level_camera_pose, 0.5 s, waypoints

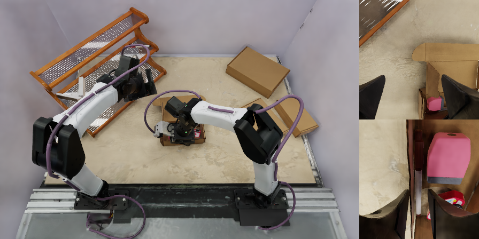R 32 838 354, -22 97 -9, -10 7 99, 30. L -144 708 516, 15 77 62, 95 -28 12, 86. Camera 861, 0 88 48, 100 -1 0
R508710339478597491490507599030 L464677379515577562595472512086

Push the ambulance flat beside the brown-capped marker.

R510695340478597495491503600031 L464677379515577562595472512087
